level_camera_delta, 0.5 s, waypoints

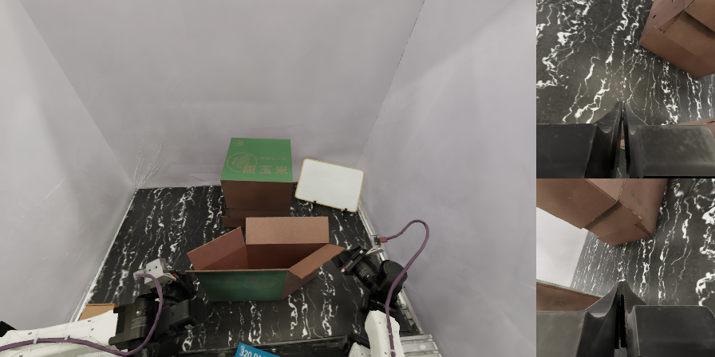R 221 692 350, -48 10 87, 60 76 25, 0. L -239 693 273, -14 30 94, 89 -38 25, 0. Camera 867, 1 71 71, 100 -1 0

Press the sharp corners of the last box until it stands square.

R494500507500502501500 L514497493499499499500
